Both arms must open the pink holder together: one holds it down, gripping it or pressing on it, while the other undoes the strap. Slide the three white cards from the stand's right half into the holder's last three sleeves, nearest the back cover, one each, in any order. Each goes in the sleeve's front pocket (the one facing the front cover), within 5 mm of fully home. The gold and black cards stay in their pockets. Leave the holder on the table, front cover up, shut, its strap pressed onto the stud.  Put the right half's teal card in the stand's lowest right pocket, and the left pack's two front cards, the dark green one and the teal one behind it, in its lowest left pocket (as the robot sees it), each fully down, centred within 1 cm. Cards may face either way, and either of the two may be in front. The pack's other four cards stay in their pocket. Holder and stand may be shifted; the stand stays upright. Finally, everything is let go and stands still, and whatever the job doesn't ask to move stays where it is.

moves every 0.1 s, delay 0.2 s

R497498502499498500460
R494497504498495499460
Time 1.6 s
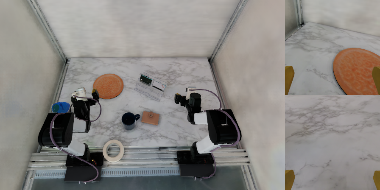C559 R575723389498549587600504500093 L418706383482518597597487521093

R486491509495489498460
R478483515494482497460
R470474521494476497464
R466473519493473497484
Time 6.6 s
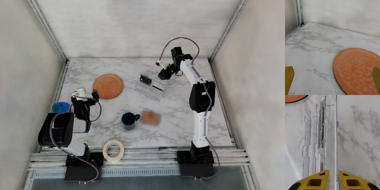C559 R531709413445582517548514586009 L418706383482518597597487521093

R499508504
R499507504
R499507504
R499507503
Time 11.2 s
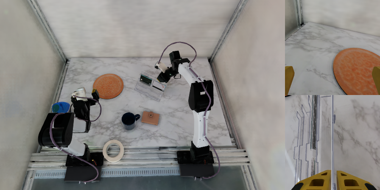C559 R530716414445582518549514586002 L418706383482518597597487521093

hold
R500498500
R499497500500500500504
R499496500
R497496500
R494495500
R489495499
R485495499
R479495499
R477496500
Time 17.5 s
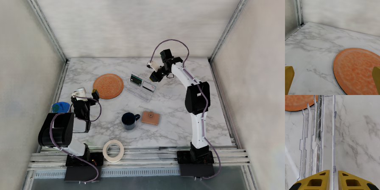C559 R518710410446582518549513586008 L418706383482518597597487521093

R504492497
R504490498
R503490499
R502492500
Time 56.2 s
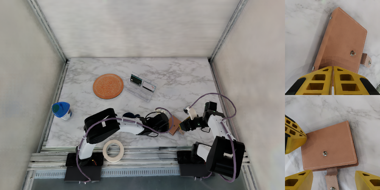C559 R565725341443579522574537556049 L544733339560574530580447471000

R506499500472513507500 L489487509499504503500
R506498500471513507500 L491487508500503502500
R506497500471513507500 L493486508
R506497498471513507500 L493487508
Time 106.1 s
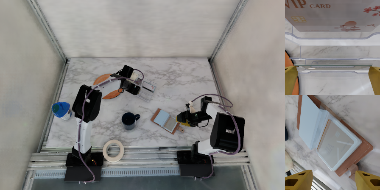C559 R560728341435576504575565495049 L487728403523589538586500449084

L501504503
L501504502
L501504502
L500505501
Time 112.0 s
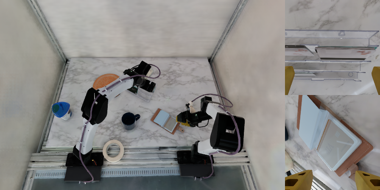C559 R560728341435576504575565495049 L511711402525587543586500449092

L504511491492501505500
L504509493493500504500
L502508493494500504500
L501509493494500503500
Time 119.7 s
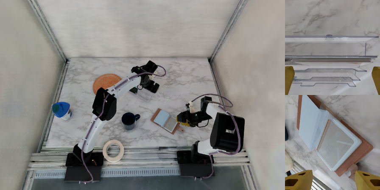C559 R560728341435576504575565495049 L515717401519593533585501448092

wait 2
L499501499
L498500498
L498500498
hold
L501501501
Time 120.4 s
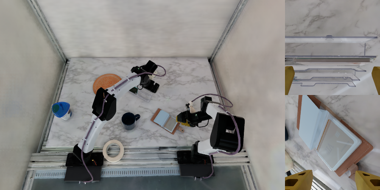C559 R560728341435576504575565495049 L515717401519592533585501448092

L502502503
L502502502
L501502502
L501502502
L502502502
L501502502
L501502502
L501503502
L500505501
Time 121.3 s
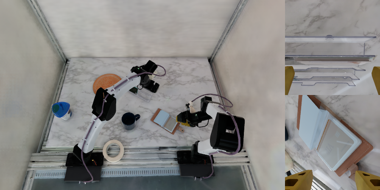C559 R560728341435576504575565495049 L516716401520592534585501448092

L500506500
L498509499
L498510498
L498510498498500502500
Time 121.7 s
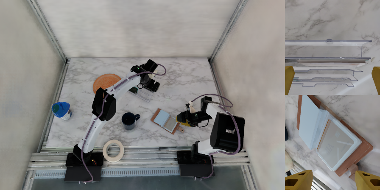C559 R560728341435576504575565495049 L516714402521591535585500448092

L498510498498500502500
L498509498
L498507498
L498503498
L499502499
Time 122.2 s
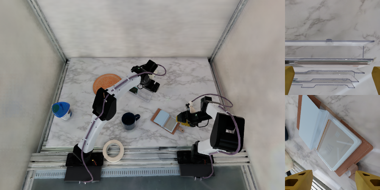C559 R560728341435576504575565495049 L516716402520592534585500448092

L499502498
L499501499
hold
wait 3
L500501500500500500495
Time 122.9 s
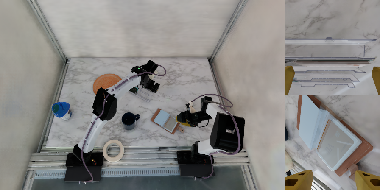C559 R560728341435576504575565495049 L516717401520592533585501448092

L500501500500500500495
L500501500500500500495
L500501500500500500495
L500501500500500500495
hold
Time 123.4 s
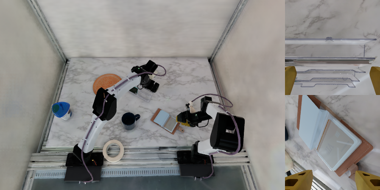C559 R560728341435576504575565495049 L516717401520592533585501448085

hold
hold
hold
hold
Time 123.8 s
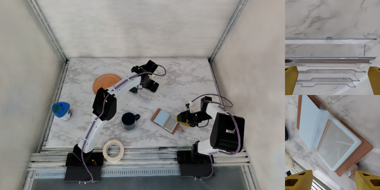C559 R560728341435576504575565495049 L516717401520592533585501448083

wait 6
L501497501
L501495502
L501494502
L502492502502500499500
L502489502504500498500
L502488502505500497500
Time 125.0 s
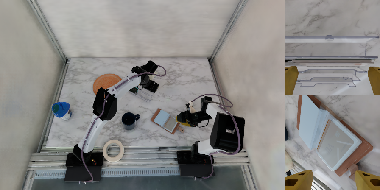C559 R560728341435576504575565495049 L516718401519593532585501448083

L502486502506500496500
L503481502507500495500
L502482502506500496500
L502482502505500496500
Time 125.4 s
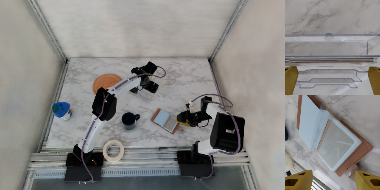C559 R560728341435576504575565495049 L516719401520592534585500448083

L502482502505500497500
L502482502504500497500
L502482502504500498500
L502482502504500498500
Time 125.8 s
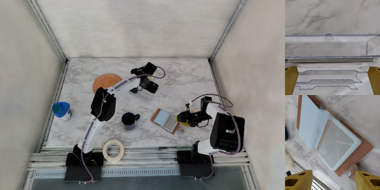C559 R560728341435576504575565495049 L516719401521591535585500448083

L502482502504500498500
L502483502503500498500
L502485502503500498500
L502490502
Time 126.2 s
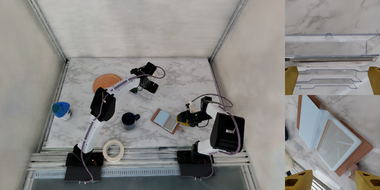C559 R560728341435576504575565495049 L516717401522591536585500448083

L501495502
L501498502
L501499502
L501499502
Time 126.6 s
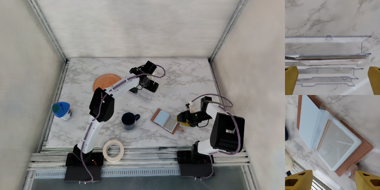C559 R560728341435576504575565495049 L516715401523590538585500448083

L501499502
L501499502
L501499502
L501499501
hold
L501499501
hold
L501499501500500500511
L500500501500500500511
L500501500500500500506
L499504498
L499505498
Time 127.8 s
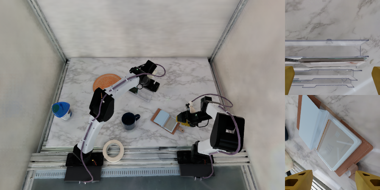C559 R560728341435576504575565495049 L516713402524589539585500448092

L499504498
L497505496498499502500
L495506493496498503500
L494507492495497503500
L494508491494497504500
L495508494494497503500
L496509497495498503500
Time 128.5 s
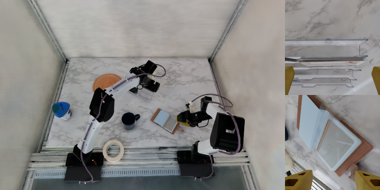C559 R560728341435576504575565495049 L516714401523590538586500449092

L497512498495498503500
L496517498495498504500
L495520497494498504500
L495523496494498505500
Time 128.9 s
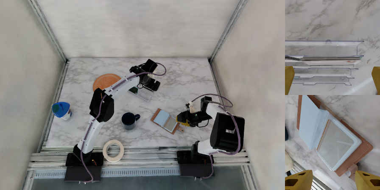C559 R560728341435576504575565495049 L517710402524589539586500449092

L495524495493499505500
L495524496494499505500
L495524496494499504500
L495523495494499504500
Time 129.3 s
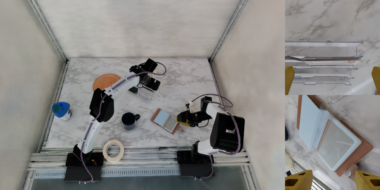C559 R560728341435576504575565495049 L517710402523589539586500449092

L496515496496499503500
L497507498497499502500
hold
L500498501
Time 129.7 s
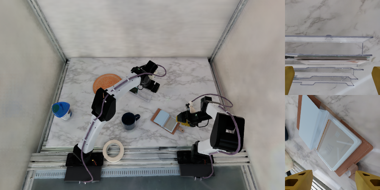C559 R560728341435576504575565495049 L516716401519592534587501450092

L500498501
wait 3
L501499502
L502500503
L503501504
L502504504
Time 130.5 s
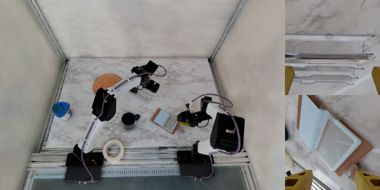C559 R560728341435576504575565495049 L516715401519592535587501450092

L500506502
L500505500
L500503499
L500502499
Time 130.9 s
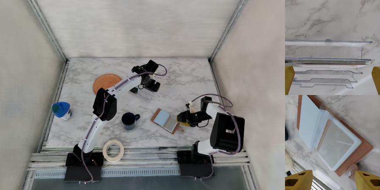C559 R560728341435576504575565495049 L517716402520592535587500450092

L500502500
L500503499
L500502499
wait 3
L500502499
L500503499
L500503499
L500503499
L499503499
L499503499
L499504499
L500503499
hold
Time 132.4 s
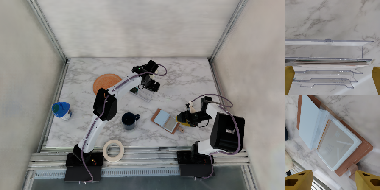C559 R560728341435576504575565495049 L517716402519592534587501450092

hold
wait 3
L501499501
L501499501
hold
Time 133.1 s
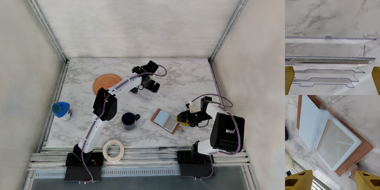C559 R560728341435576504575565495049 L516717402519592534587501450092

L501497501
L501497501
L501497501
L501497501
L501497501
L501497500
L501497501
L500498501
L500497501
L501497500
L501497500
L501498500
L500497501
L501498500
L500498500
L500498500
hold
L499496498501501499500
L498494496501501498500
L498494496
L498493495
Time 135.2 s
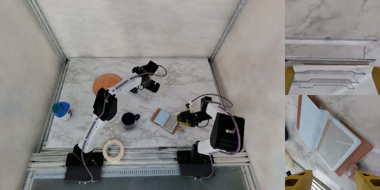C559 R560728341435576504575565495049 L517718402519592534587501450092

L499489497502501498500
L499488497502501498500
L499489498
L499489499
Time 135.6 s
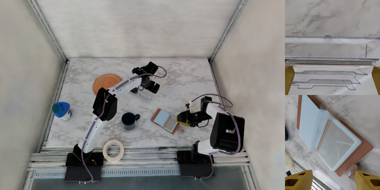C559 R560728341435576504575565495049 L516719401519592534587501450092

L501491501
L502494502
L502494501
L502494501
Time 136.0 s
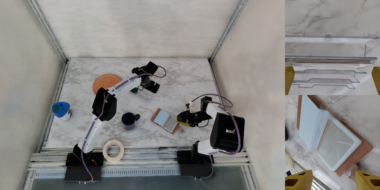C559 R560728341435576504575565495049 L516718401519592535587500450092

L502494501
L502494501
L502494501
L502494501
L502494501
L501494502
L501495501
L500496501
L500497500
L500497500
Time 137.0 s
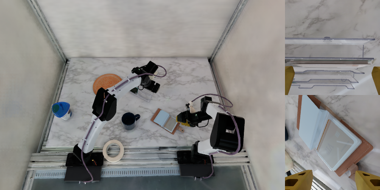C559 R560728341435576504575565495049 L517717402520591535586500449092

L500498500
L500498500
L500498500
L500498500
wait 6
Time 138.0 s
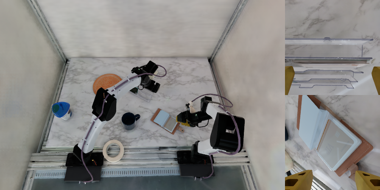C559 R560728341435576504575565495049 L517716402521591535586500449092

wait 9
L500501501
hold
hold
hold
L500502501
L500502500
L500503500
L499505499
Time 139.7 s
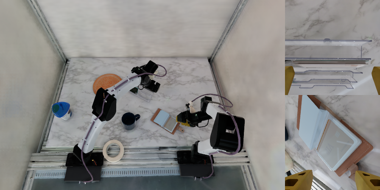C559 R560728341435576504575565495049 L517715402521591536586500449092

L499505499
L499505499
L499505499
L499505499
L499505499
L499504499
L499504499
L499504499
L499504499
L499504499
L499504499
L499504499
L499504499
L499504499
L499504499
L499504499
L499504499
L499504499
L499503499
L499503499
L499503499
L499503499
L499503499
L499505499
L498507498
L499507498
L500504499
L502498502
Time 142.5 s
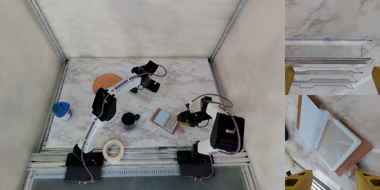C559 R560728341435576504575565495049 L516718401520592534586500449092

L502498502
L502498502
L502498502
L502498503
L503496503
L503496503
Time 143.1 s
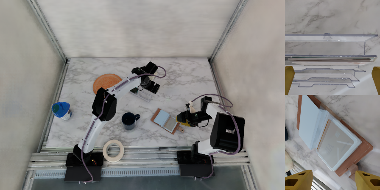C559 R560728341435576504575565495049 L516718401519592534586500449092

L502496502
L501497502
L501498501
L501498501
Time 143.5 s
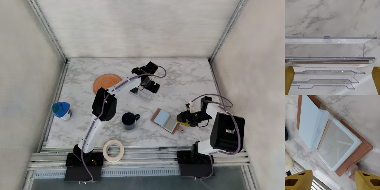C559 R560728341435576504575565495049 L517718401520591535586500449092

L500498501
L500498501
L501498500
hold
L500498501
L500498500
hold
L500498500
hold
L500498500
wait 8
L499497499
L498495498
L498495498
L499494499
L500493501
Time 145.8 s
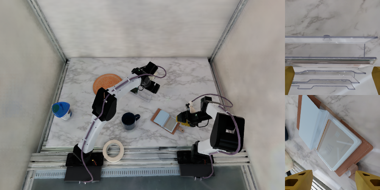C559 R560728341435576504575565495049 L516719401520592535586500449092

L501494502
L501494502
L501493502
L501493503
L501493502
L501493502
L501493502
L501493502
L501494502
L500497501
hold
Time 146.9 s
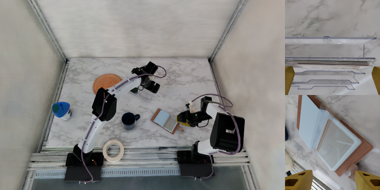C559 R560728341435576504575565495049 L517718402521591536586500449092

L498502498
L498502499
L498502499
L498502499
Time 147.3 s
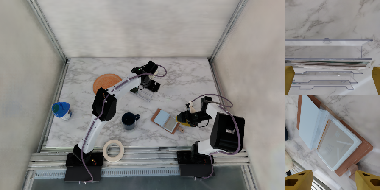C559 R560728341435576504575565495049 L517717402521591536586500449092

L499503499
L499503499
L499503499
L499503500
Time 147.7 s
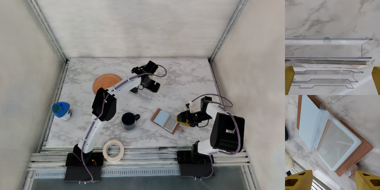C559 R560728341435576504575565495049 L517716402521591536586500449092

L499503500
L499503500
L499503500
L499503500
L499503500
L499502500
L500502499
L500502499
L500502499
L500503499
L500503500500502501500
L500503500
L500503500500503500500
L500503500
L500503500
hold
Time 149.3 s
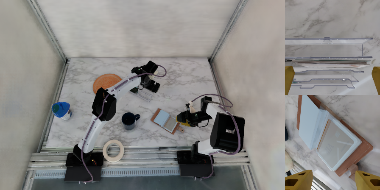C559 R560728341435576504575565494049 L517717402521591535585500448092

hold
hold
L501499502
L501498502
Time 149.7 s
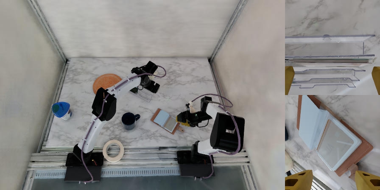C559 R560728341435576504575565494049 L516718401521592534585500447092

L501498502
L501497502
L501497502
L501497501
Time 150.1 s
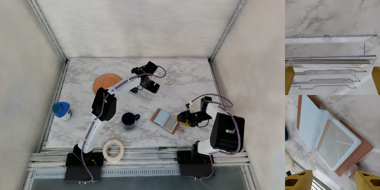C559 R560728341435576504575565494049 L516718402521591534585500447092

L501497501
L501497501
L501497501
L501497501
L501497501
L501497501
L501497501
L501497501
L501497501
L501497501
L501498501
L501498501
L501498501
L501498501
L501498501
L501498501
L500497500
L499496499
L499495497
L498494496
L498495496
L498495496
L497496496
L497497495
L497497495
L497498495
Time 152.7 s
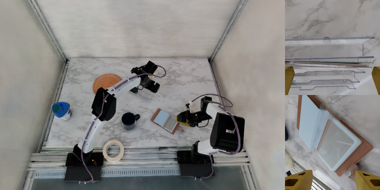C559 R560728341435576504575565494049 L517717402522591536585500447092

L497501496
L498503497
L499504498
L500503499
